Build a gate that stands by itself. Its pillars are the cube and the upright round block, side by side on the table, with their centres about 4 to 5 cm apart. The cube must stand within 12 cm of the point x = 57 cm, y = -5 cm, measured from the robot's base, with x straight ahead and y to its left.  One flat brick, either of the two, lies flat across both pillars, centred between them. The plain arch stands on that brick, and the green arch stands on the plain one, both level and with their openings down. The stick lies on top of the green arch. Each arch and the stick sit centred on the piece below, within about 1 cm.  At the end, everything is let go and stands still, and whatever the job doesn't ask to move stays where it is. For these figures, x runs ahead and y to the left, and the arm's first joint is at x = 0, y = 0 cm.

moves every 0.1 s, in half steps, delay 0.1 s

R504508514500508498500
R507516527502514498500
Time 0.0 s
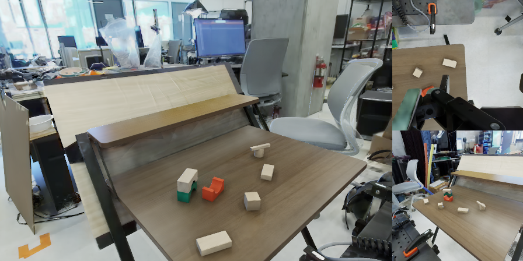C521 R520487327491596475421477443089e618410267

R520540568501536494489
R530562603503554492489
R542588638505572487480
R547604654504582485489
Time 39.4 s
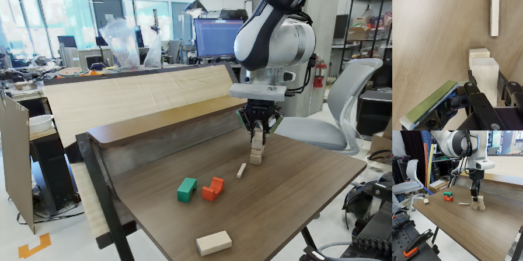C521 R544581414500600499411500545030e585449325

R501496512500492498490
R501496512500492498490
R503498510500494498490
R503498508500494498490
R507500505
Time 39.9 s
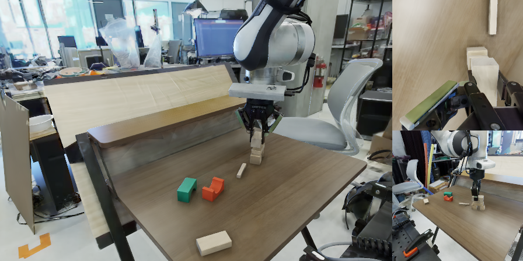C521 R544580415499600500410500544030e585449325

R506500501
R506500499
R504498498
R502498496
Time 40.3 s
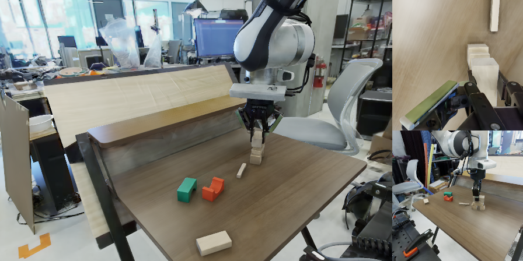C521 R544581416500600500409500542030e585450325

R500498496
hold
hold
hold
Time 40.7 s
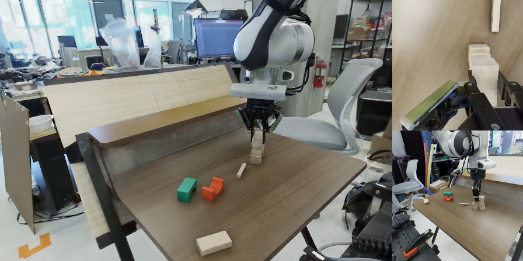C521 R545581415500600499409501542030e585450325

R498504498
R496510498500502500490
R496512498
R496514500
R496510500500502500519
R496506502502502500519
R499490494502502500519
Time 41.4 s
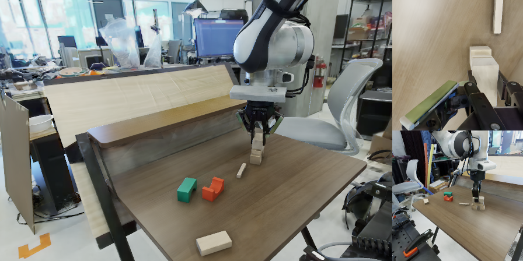C521 R545582415501600498409501542033e585450326

R503476488502502500512
R502454482
R502432478
R473428459
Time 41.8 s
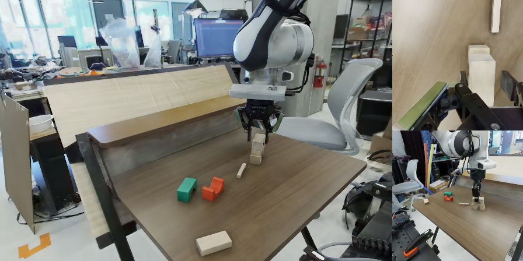C521 R544580415500600499409501542048e585449325

R445432444500500500500
R411450419500498498500
R386466402500496498500
R375484391500496498505
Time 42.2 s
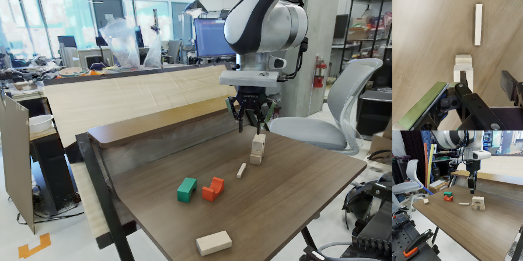C521 R534571410500600499408500539048e583445320

R375496387500496498505
R379508391500496498505
R384516394502496498500
R391532404502496498500
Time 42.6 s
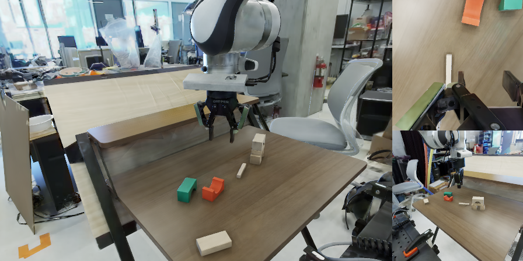C521 R515570396500600498406500535053e577444315

R395546411502496498500
R414560435
R429568460
R454562487
